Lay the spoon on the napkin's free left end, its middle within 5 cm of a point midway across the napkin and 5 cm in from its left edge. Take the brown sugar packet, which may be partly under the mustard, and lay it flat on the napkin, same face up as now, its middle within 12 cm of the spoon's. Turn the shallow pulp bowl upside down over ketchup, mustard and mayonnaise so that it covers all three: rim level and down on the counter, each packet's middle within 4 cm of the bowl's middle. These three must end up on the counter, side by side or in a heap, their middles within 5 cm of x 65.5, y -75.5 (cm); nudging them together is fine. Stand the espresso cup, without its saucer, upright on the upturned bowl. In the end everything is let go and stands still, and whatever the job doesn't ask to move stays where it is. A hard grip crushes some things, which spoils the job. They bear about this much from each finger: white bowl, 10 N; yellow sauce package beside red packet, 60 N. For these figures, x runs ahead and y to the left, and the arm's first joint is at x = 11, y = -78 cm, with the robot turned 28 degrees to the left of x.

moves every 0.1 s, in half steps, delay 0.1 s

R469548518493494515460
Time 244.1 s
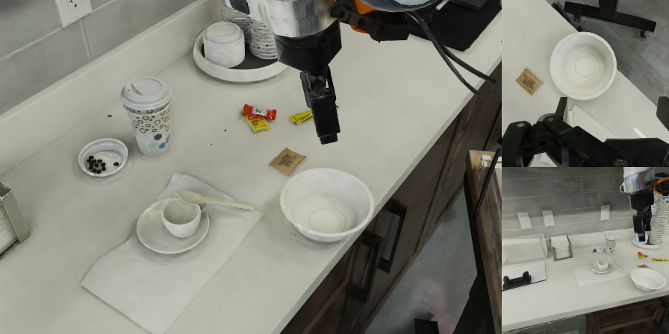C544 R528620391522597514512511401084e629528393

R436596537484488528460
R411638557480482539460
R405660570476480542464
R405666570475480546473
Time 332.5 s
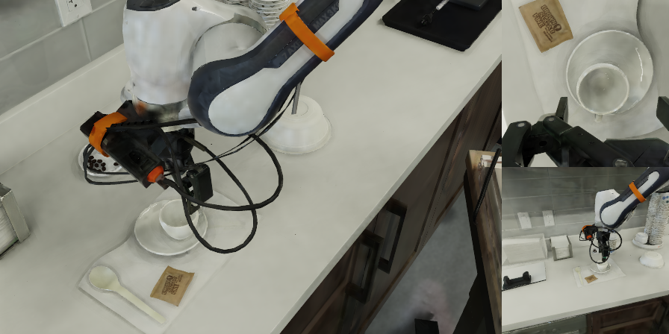C544 R474666397497600501427497568084e581545400

R508512505498494492500
R508510505499496494500
R503510502
R501506498
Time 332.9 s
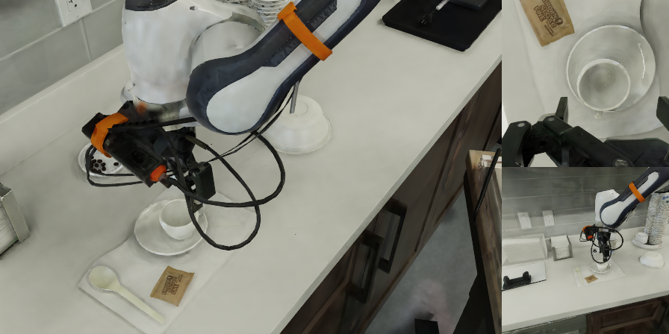C544 R475667399499600501426499567084e581545400

R500504496
R499500494
R499498494
hold
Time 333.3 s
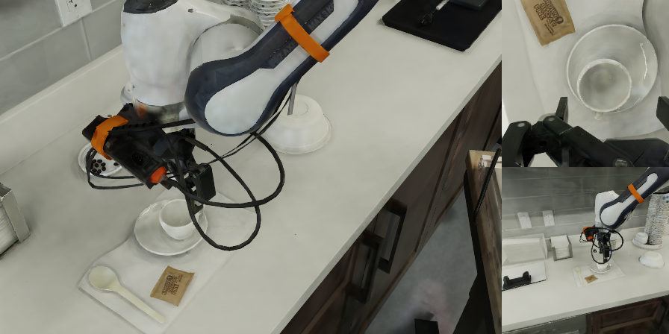C544 R475668398500600500425500566084e580546400

hold
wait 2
R500510496
R499520490
R499538490
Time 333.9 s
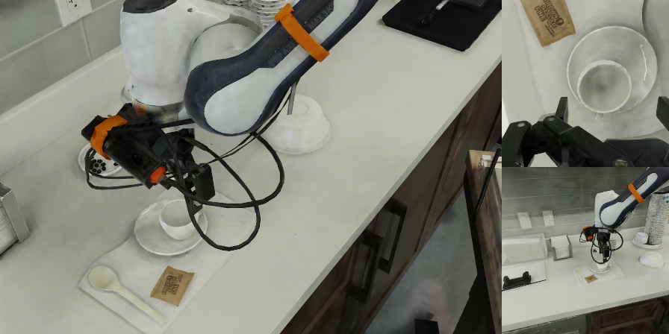C544 R475668398500600500425500566084e580546400

R498552492
R494556494
R492554497
R491544499
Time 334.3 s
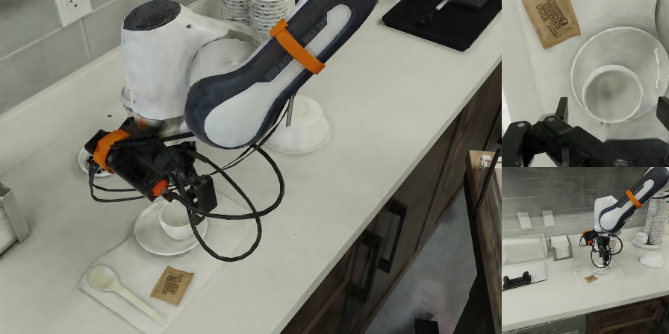C544 R475675397502600499425502566084e577548401

R493534500
R492524502
R492516502
R491510504
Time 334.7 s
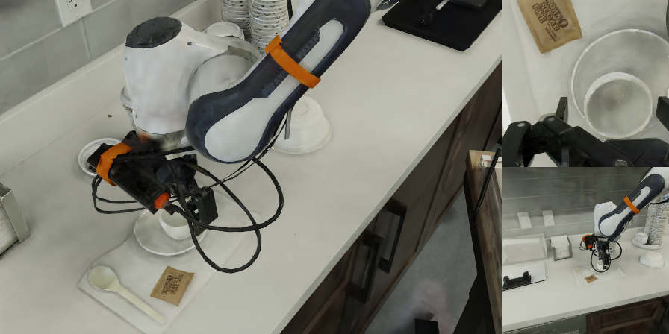C544 R475679396502600499425502566084e575550401

R492506505
R492504505
R492504505
R492504505502502504466
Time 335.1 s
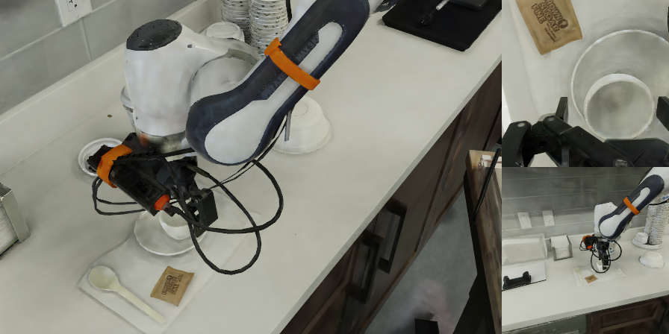C544 R475680396501600499425502566084e575550401

R495504504503502502466
R498504503503502502468
R499502502502502501478
R500500500502500501487
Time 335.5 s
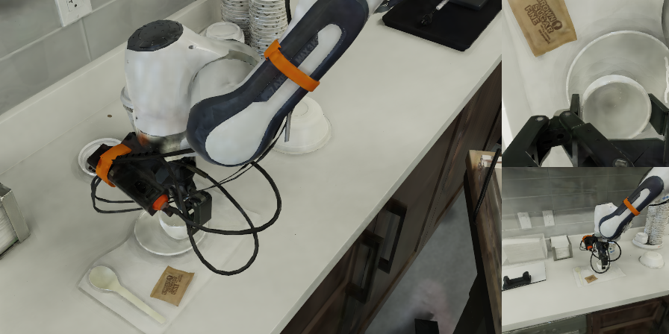C544 R474680397500600500426500567063e575551401

R503500499501500498487
R503500499501500498487
hold
hold
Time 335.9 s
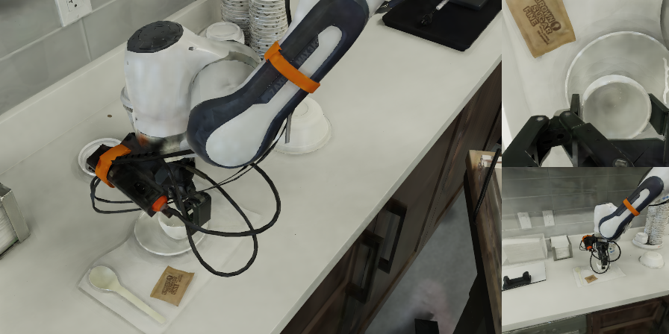C544 R474680397500600500426500567063e575550400

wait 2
R503486499
R503470499
R503450499
R503432499
R503436499
R506448499
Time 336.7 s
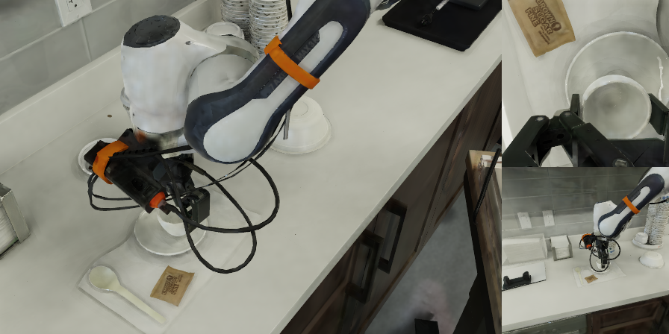C544 R474676397500600501426500567063e576550400

R506464499
R508478498
R508484498
R508484498
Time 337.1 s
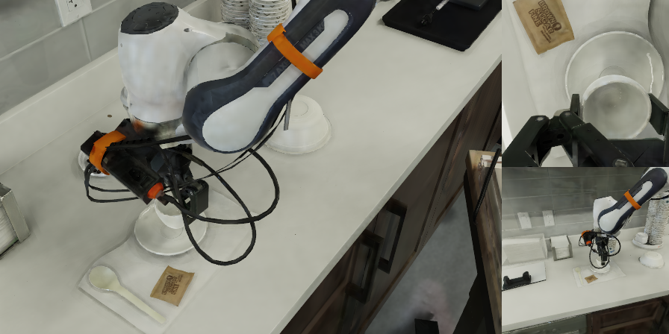C544 R474674397500600501426500567063e577548400

R507484497
R504484498
R504490498
R504496498
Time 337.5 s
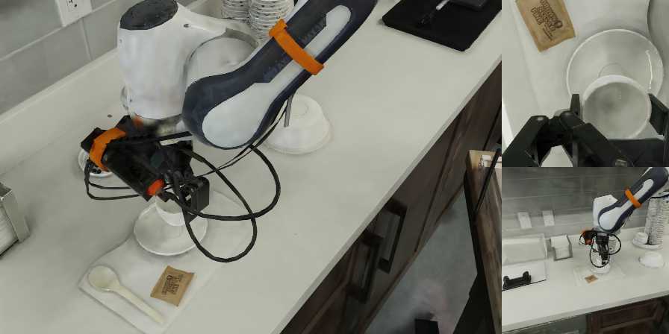C544 R474671397501600501426500567063e578548400

R503502495
R503504495
R502504497
hold
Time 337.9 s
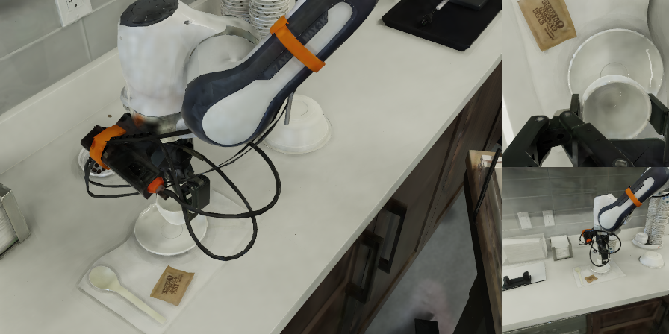C544 R474671397501600501426500567063e578547400

hold
hold
hold
R532490547
R565480591
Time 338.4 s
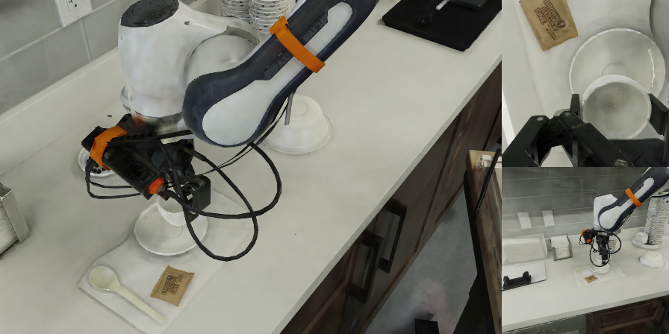C544 R475671397501600500426501567063e580546401

R595466637
R612456662
R620448665
R623448657
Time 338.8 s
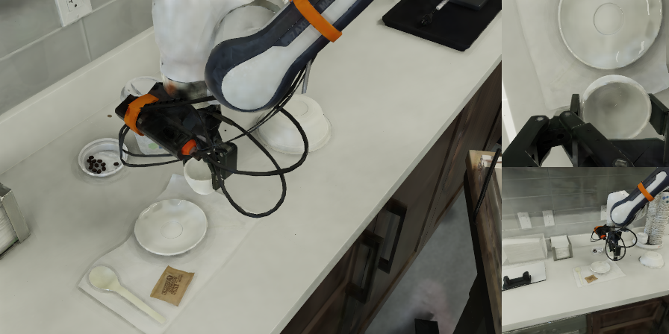C544 R488667419503600500426502567063e588541404

R621448649
R619452645
R616456645
R615460647
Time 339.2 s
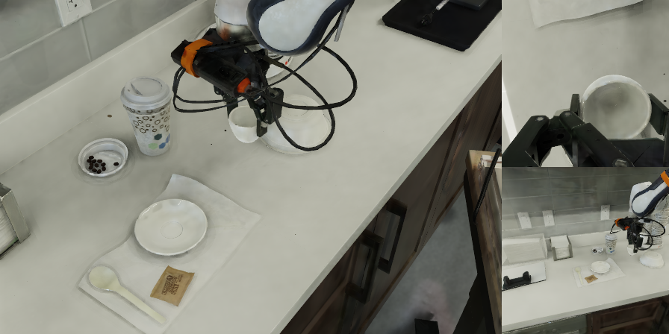C544 R504661439502600500426502567063e600535407

R615476647
R612490648
R579516600
R540538556
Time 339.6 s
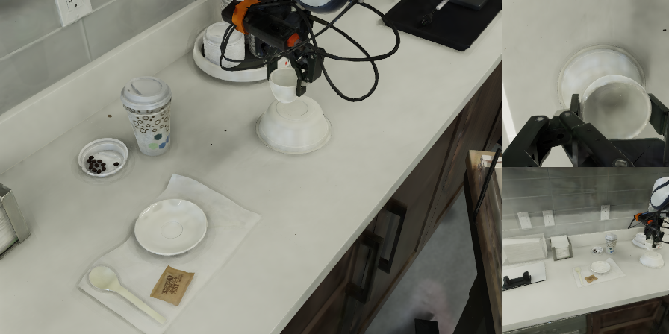C544 R523658464501600499426501567063e609532409

R507546519
R492550502
R486546503
R484540506
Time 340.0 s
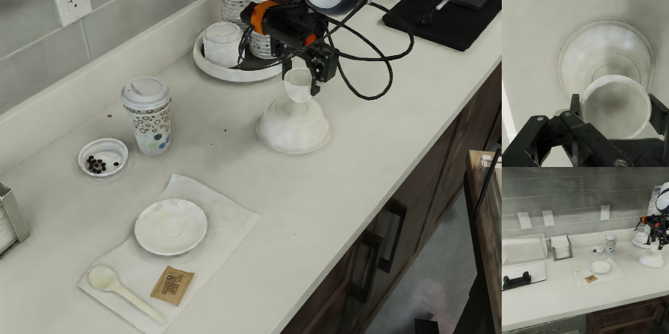C544 R526664465501600499426501567063e609532411

R483530508
R483524508
R483516508
R483512508
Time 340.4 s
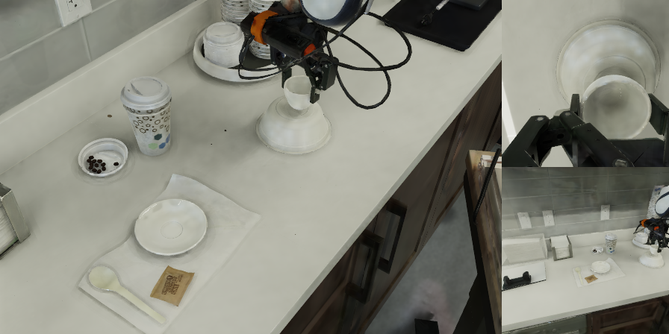C544 R526667465501600499426502567063e607533411

R483508508
R484508506
R484508506
R484508506
R486506507502500501521
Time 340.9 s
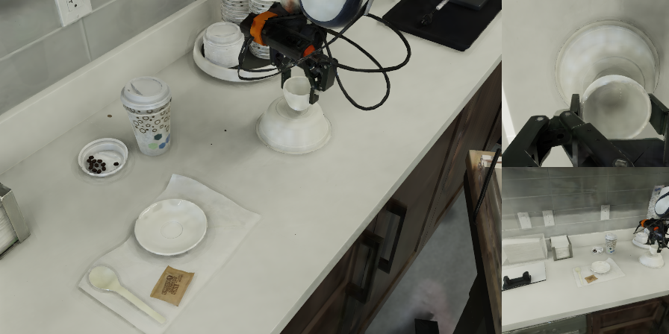C544 R526667465501600500426501567063e606533412

R488506507502500501521
R491502506500500500521
R495500504500500500513
hold
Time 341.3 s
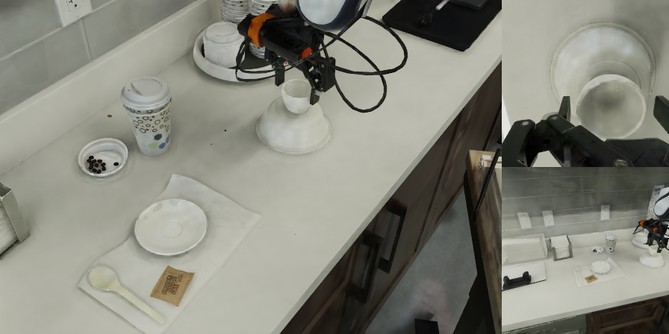C544 R524668466500600500426500567084e605534412

hold
hold
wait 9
R503480499
R502458501
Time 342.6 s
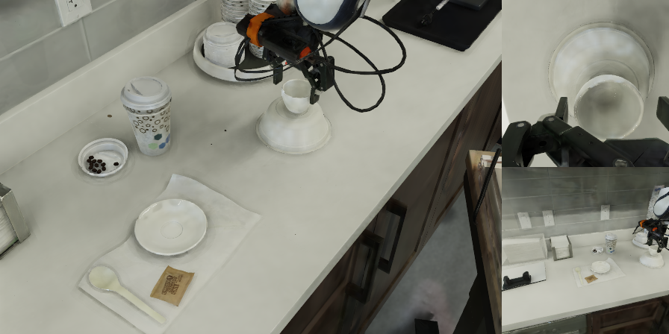C544 R524668466500600500426500567084e605534412

R500438500
R502420501
R503396499
R506378499
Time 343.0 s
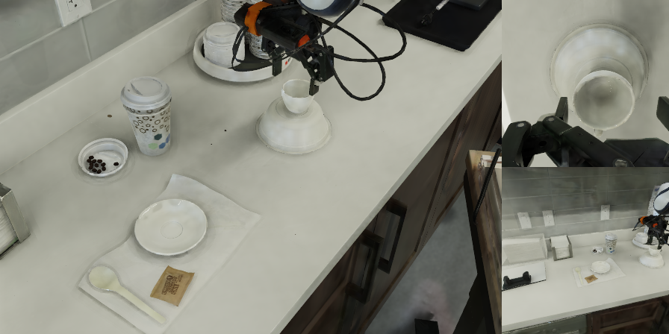C544 R523660466501600499426501567084e609533410

R507404500
R508436498
R510472499
R509492501
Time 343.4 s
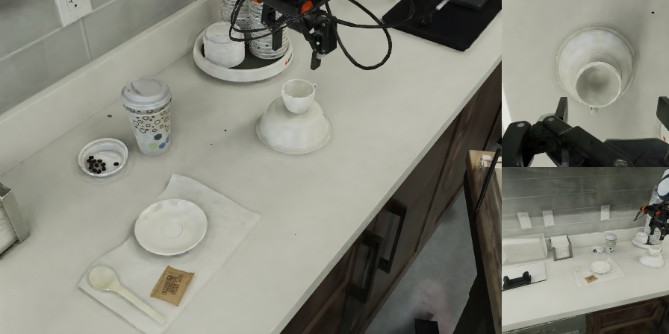C544 R523648466499600499426500567084e614531408

R508500503
R508500503
R508500503
R508500503
R508500503
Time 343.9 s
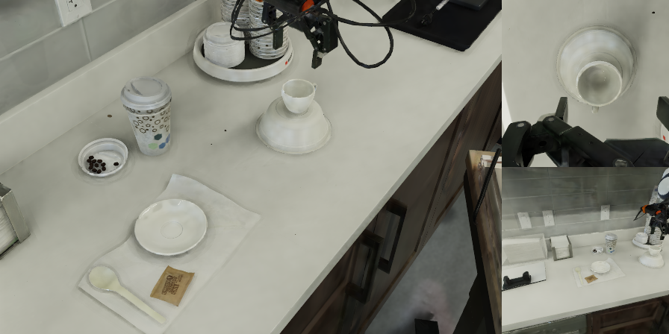C544 R524648466500600499425501566084e615530407

R505498503
hold
hold
hold
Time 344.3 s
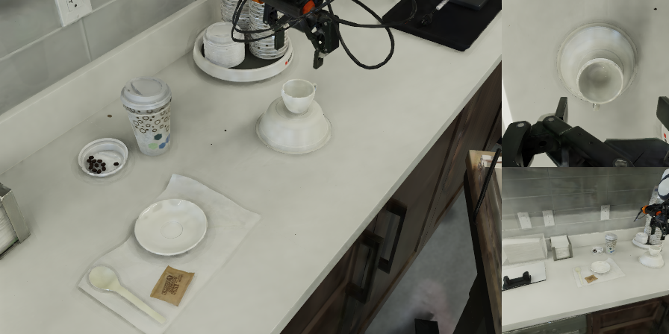C544 R524648466501600500426501567084e615530407

hold
hold
hold
hold
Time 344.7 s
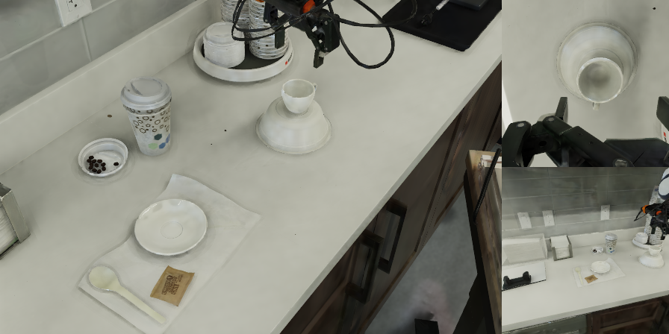C544 R524648466501600500426500567084e615530407

hold
hold
hold
hold
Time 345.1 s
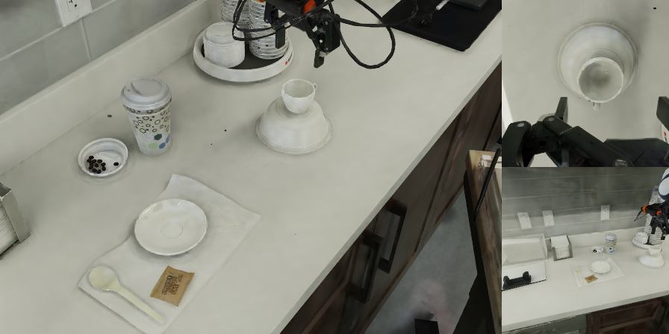C544 R524648466501600500426500567084e615530407

hold
hold
hold
hold
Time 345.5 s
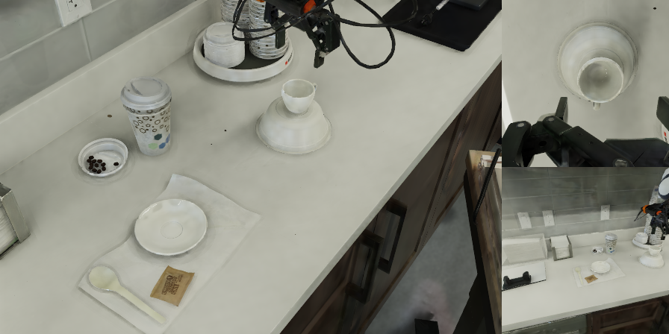C544 R524648466501600500426500567084e615530407

hold
hold
hold
hold
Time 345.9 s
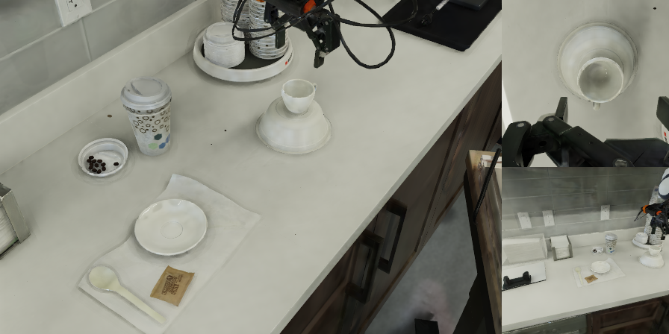C544 R524648466501600500426500567084e615530407

done
